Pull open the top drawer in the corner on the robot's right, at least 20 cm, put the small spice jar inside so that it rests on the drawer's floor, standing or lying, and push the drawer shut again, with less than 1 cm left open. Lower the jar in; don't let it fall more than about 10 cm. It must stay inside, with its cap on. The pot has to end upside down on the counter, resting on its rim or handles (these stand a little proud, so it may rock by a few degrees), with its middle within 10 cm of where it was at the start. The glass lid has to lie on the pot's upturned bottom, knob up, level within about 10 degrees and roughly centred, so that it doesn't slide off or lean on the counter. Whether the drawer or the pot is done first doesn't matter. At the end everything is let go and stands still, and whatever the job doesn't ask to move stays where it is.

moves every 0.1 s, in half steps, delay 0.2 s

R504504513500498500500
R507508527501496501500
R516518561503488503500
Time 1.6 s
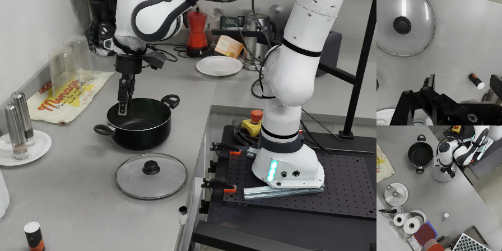C532 R450660518489596473497473404083e567550528

R527528592506482503500
R537538622508476506500
R543544639510474504500
R546546644511472506500
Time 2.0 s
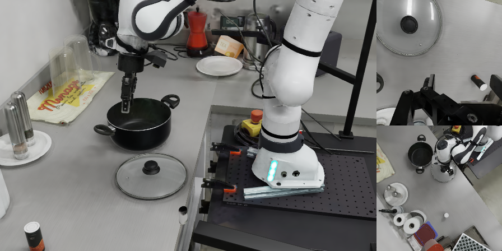C532 R451662525489596473502473404083e566550529

R544548646511470506500
R543548644513470507500
R541548643513468507500
R540548641513468507500
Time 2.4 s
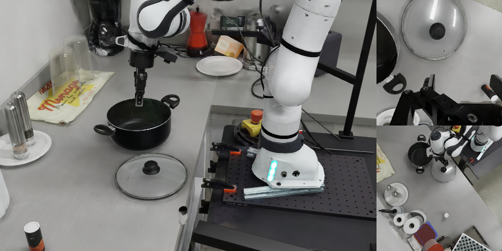C532 R457668546490596476514477404083e565550531

R540548641513468507500
R538546646513468507500
R536546648513468504500
R533544651513470504500
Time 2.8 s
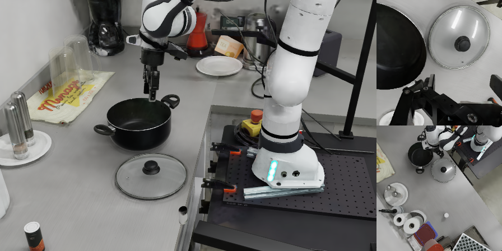C532 R464675567490597478528482406083e561550534

R531544653513470504500
R530546654513468504500
R529546653511470506500
R524546651511470506500
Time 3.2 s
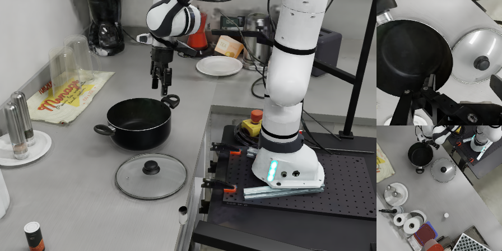C532 R471681587490598482541488410083e555551538

R524548651511470506500
R524548651511470506500
R523548653510470507500
R520544641508474506500
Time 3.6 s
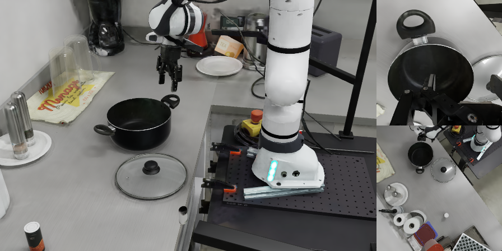C532 R477687608490598486554493416083e545554543

R519540629508476506500
R509532593507482504500
R499522564504486504500
R490512535501490504500
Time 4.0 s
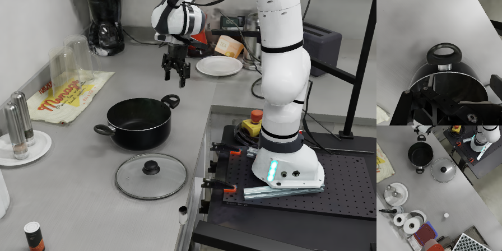C532 R482693628489599489564498423083e535559550

R486504517500494503500
R486500509
R489496506
R492496503
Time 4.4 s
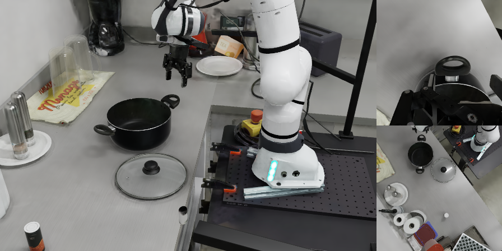C532 R483696633490599490567499425083e532562553

R493496504
R494498503
hold
hold
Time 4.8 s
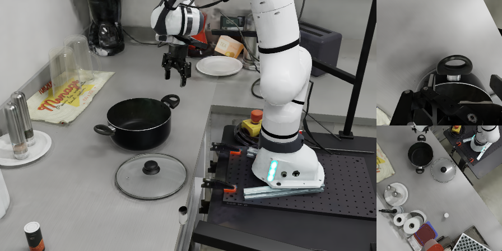C532 R482695634489599491567500426083e531562553

hold
hold
hold
hold
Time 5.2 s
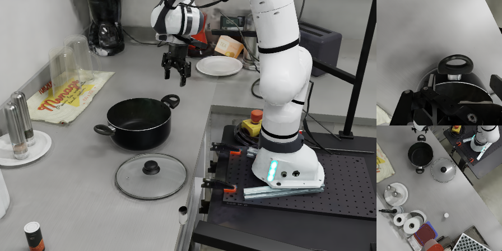C532 R482695634489599490567500426083e531562554

R501506499
R503512500
R506528503
R508542506
R510562510
R511576517
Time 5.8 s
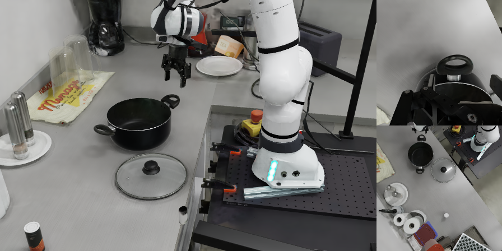C532 R482697633489599488567499426083e530563555

R511586523
R513590524506498500500
R501576516506498500500
R492560506507498499500
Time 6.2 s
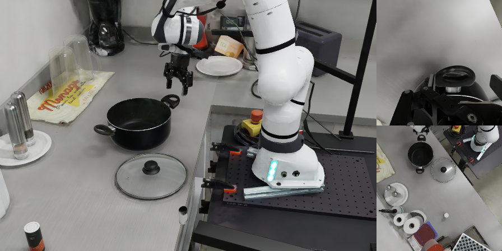C532 R484707634488598487567498426083e526567558

R479534496507500499500
R470514490507500499500
R469504486507500501500
R472500486506502500500
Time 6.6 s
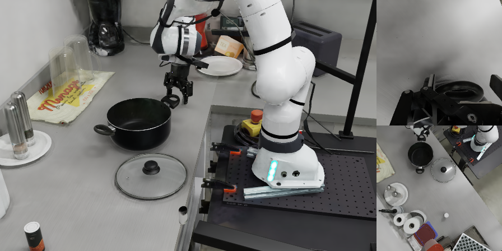C532 R483716633489598486568498427083e522572562

R480500489507504499500
R484502490507504499500
R489506492507504499500
R489510492507506499500
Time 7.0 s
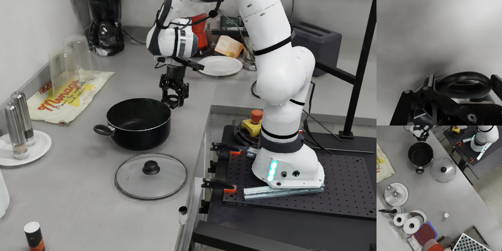C532 R479716631488598486569498428083e521572561

R494510494507506499500
R496510496507506496500
R497510494506504497500
R496510493506504497500
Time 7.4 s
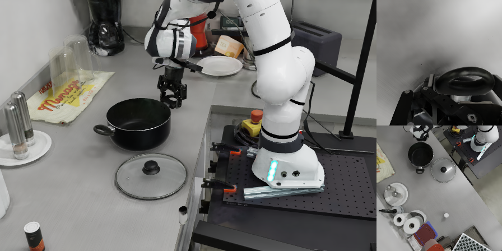C532 R477717629488598486569499428083e520572561

R494510492506504497500
R496510493506504497500
R496510493506504497500
R497510494506504497500
R497510494506504497500
R497510494506504497500
R499508496506504497500
R500508494506504497500
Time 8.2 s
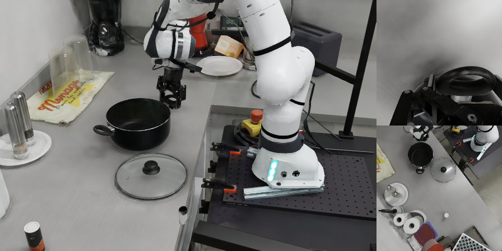C532 R476718629488598487569499428084e520573561

R503508494504504499500
R503506494
R506504494
R506504494
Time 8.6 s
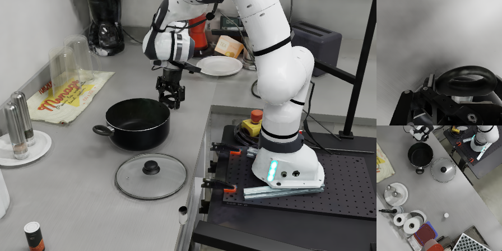C532 R476718629488599489568501427084e519573560

R506504494
R506504494500500497500
R504504496501500496500
R504504496504500493500
R504504496506500492500
R504504499508500489500
R506504500508498486500
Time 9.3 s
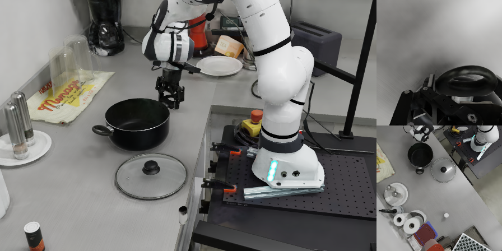C532 R475718629488599491568501426084e519573560

R508504503508498486500
R508504503508498486500
R511504503507498487500
R513504504506498489500
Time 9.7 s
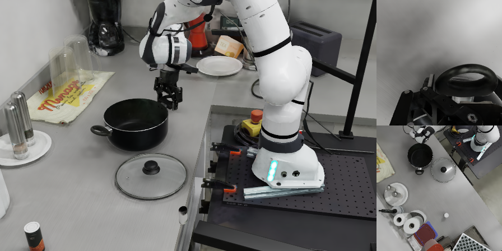C532 R474719628492600494567501426084e517573558

R513504504504498490500
R513502504503498492500
R514502503501498493500
R514502503501498493500
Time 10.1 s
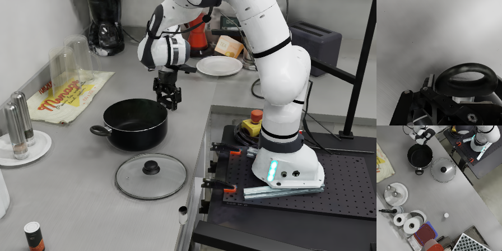C532 R474719629495600497567501426084e516573556

R514502503501498493500
R514502503501498493500
R514502503500498494500
R514502503500498494500
R514502503500498494500
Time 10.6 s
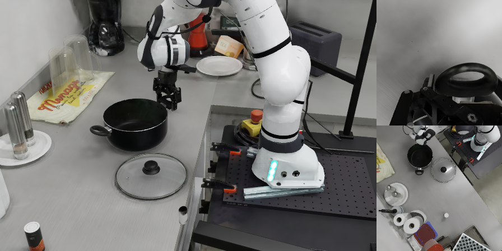C532 R474719629495600497567501426084e515573556

R514502503500498494460
R514502503500498494460
R514502503500498494460
R514502503500498494490
R514502503500498494490
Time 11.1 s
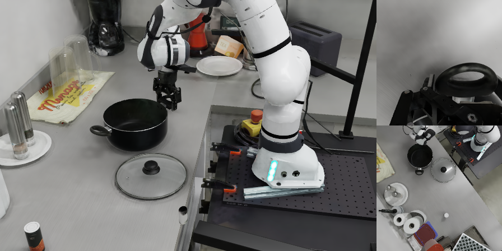C532 R474719629495600497567501426084e515573556

R514502503500498494490
R514502503500498494490
R514502503500498494490
R514502503500498494490
R514502503500498494490
R514502503500498494490
R514488503500498494490
R514474503500498494490
R514436503500498494490
R514398503
R514358503
R514326500
R517352497
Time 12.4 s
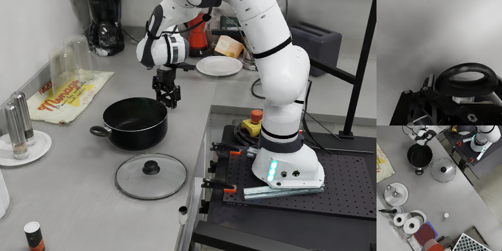C532 R473715629498600499567501426084e516572554

R521348493
R525346491
R527334490
R525322491
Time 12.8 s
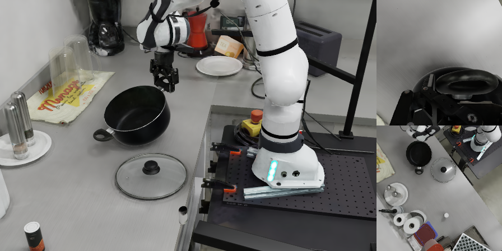C532 R472697630498600499567501426084e525564549

R524356493
R527352501
R530348510497498500490
R535352541494492503490
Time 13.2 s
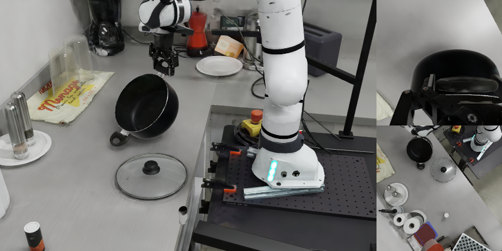C532 R472680629497600498568501426084e536558546

R538354569493488507490
R544382586492486509490
R544410589492486509490
R536434578492486509490
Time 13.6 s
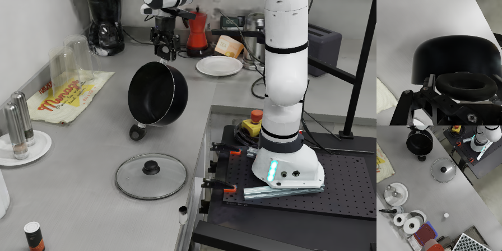C532 R474665632496600496569500428083e542555545

R526450565492486506490
R516458552493488504490
R511458545493490504490
R511456540494490506490
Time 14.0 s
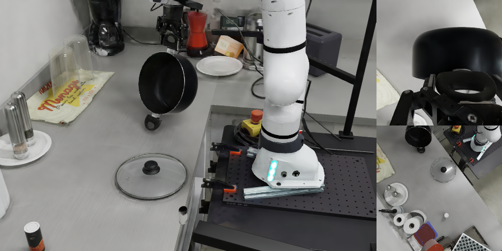C532 R479661642493599493573500431083e540557548

R514452537496492504490
R517450537496492504490
R517448534496492504490
R517448534494492506490
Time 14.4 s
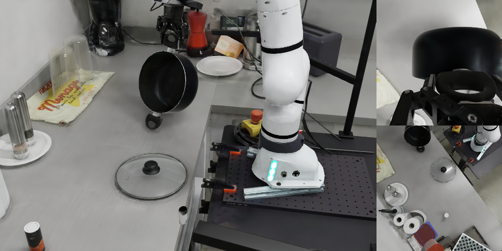C532 R479661646492599491574500433083e537559551

R516450530496494504490
R514452523496494504490
R511452517497496503490
R511452511496496504490
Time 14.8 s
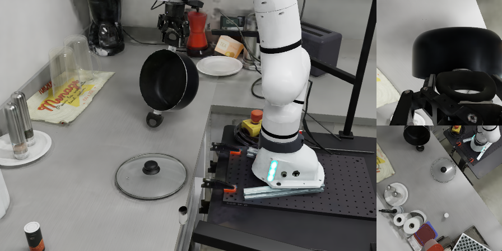C532 R480661648492599490575500434083e535560552

R511452511496496504490
R513450510496496504490
R511456508
R510468504
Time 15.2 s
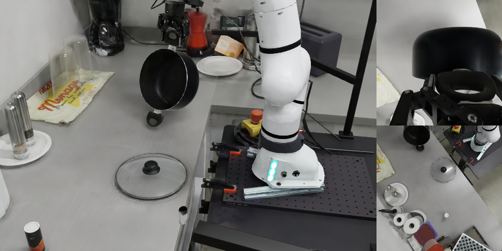C532 R480660649491599489576499435083e535560553

R506484494
R501496490
R500502489
R500504492
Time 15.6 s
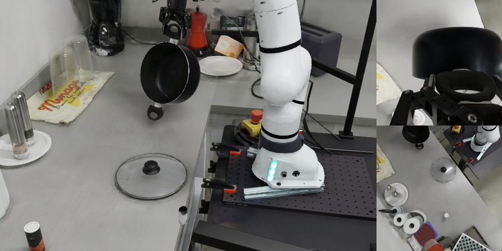C532 R481655651490599488577500436083e536560554

R499504493
R500504494
R500504494
R500504494
hold
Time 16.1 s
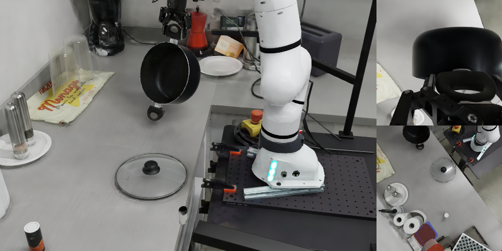C532 R481655651490599487577499436083e536560553

hold
hold
R500498503
R500498506
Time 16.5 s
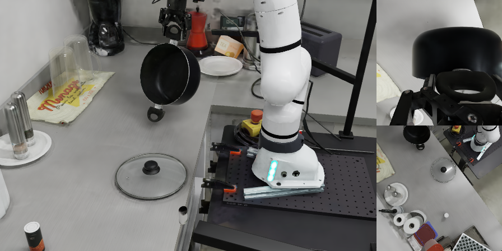C532 R481655650490599487577499436083e536560553

R500500506
R500502506
R500502503
R500502503
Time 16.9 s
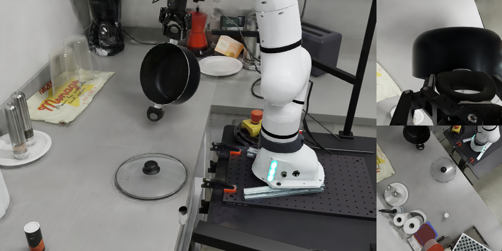C532 R481655650490599487577499436083e537560553

hold
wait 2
R518504524514500489490
R538506547527500479490
R544506549537500469490
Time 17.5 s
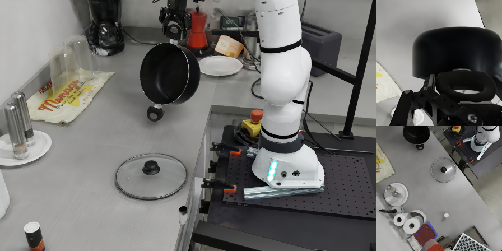C532 R481655650490599488577500436083e537560553

R541502541540500463490
R510510501540500463490
R482520468540500466490
R459526442535498470490
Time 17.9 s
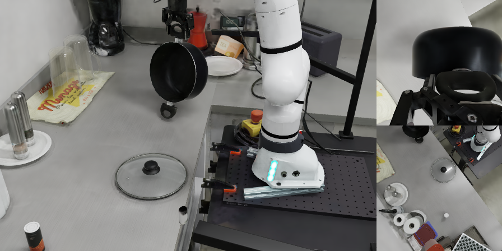C532 R486656657504600504576500435083e536559551

R449534427530498476490
R448546422527500479490
R449550421524502479490
R447556420523502480490
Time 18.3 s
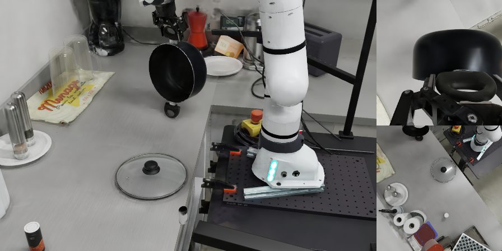C532 R481655652517596520577500436083e537557546

R452558424520502480490
R453560422521504479490
R456562422523504477490
R462562431521504476490
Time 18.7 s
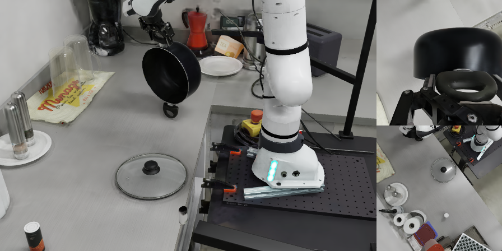C532 R470655640524591533578502437083e536556541

R469558443521504476490
R480552460518504476490
R491546477518504476490
R500540489517506477490
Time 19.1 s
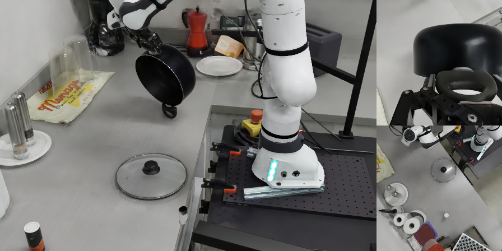C532 R461658627529587541578503437083e533557537

R506534497514506477490
R510530504511506480490
R511528506511506480490
R513526507511504480490
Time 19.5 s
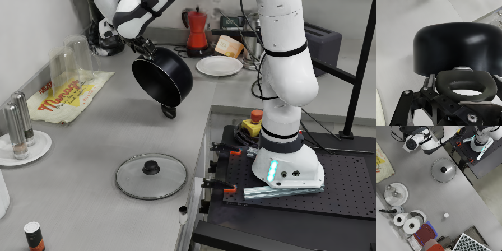C532 R457659622532583545578504437083e530558534

R510526504513504479490
R508526503514504477490
R510524504513504479490
R514522508511504480490
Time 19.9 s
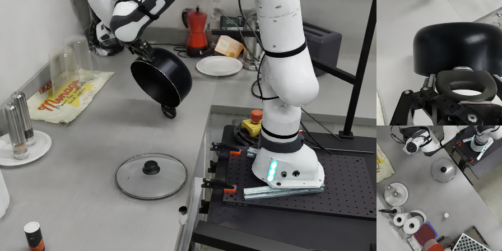C532 R456660621534582547578504437083e528559533

R517520514510504482490
R521518518508504483490
R523516520508504483490
R523516520508504483490
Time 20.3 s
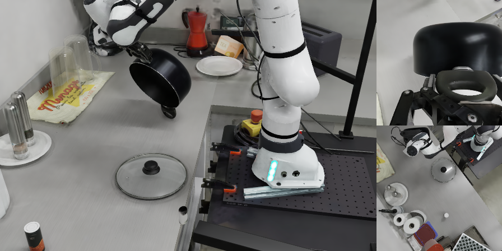C532 R454661619535580548578503437083e526560532

R520516517507504484490
R511512514504502490490
R506506511503502494490
R503502508
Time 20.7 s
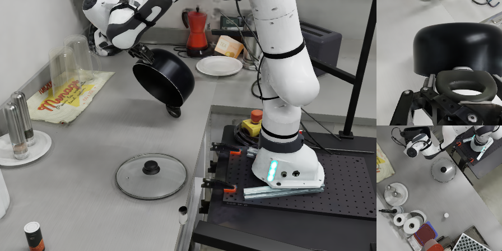C532 R457663620540577550577501436083e524561532

R501500507
R500500506
hold
hold
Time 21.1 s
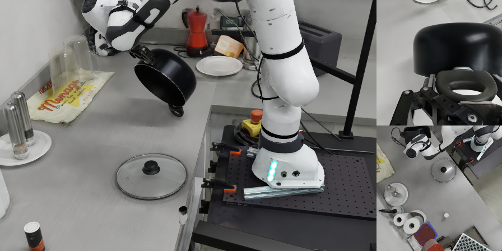C532 R457663621542576550577500436083e522562532

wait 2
R493506493
R487514487
R473530470
R462546456
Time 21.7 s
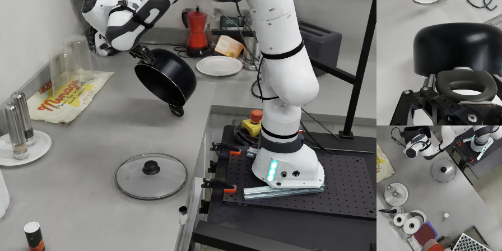C532 R457663621542575550577500436083e522562532

R453562445
R448572439
R448574442
R446576441
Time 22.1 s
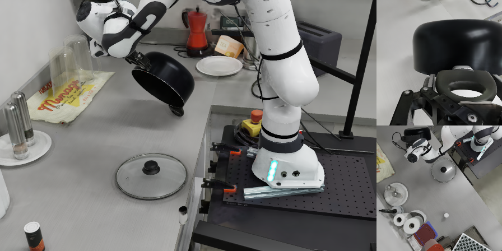C532 R453668616542574552577500437083e519564531

R445574442
R443572444497502506490
R442574445497502506490
R443574446497502506490
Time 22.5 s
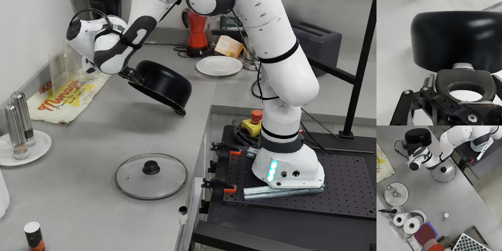C532 R447679607544574552577499436083e511569528

R443574449497502506490
R445576451496502507490
R446578452496502507490
R449570458496500507490
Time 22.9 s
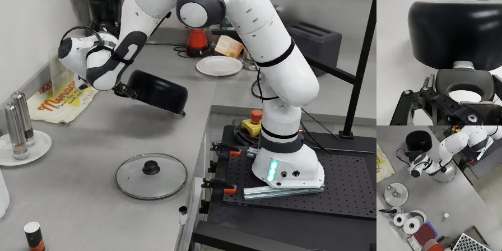C532 R441690600544573552577499436083e504576526

R450572459496500507490
R450574459497500508490
R453562465497502508490
R452566466497502508490
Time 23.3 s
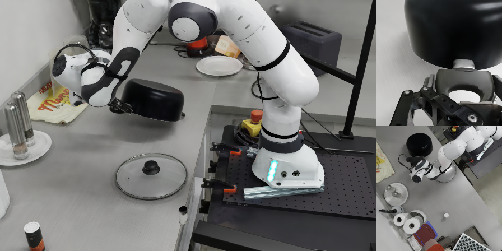C532 R437702594545573552577498436083e498584524

R452570466496502507490
R456552473494500508490
R459554476494500508490
R459556476496500510490
